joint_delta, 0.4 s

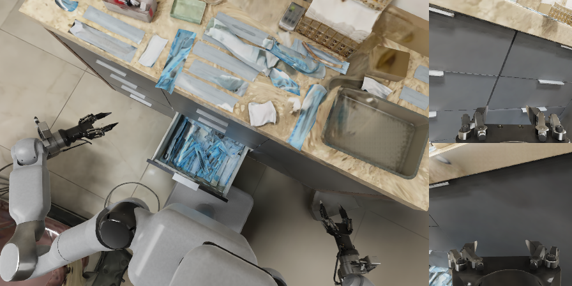R joints -124 52 84 117 57 -27 -43, 319 -392 692, 76 45 -47, 34 -89 -31, 81. L joints 127 -52 -89 -93 -57 14 70, 233 514 686, 79 -49 -37, -37 -86 34, 62. Camera 202 57 1676, 13 5 -99, 45 -89 1

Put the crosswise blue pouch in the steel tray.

R481467422566570478640493 L515484541500494529485489
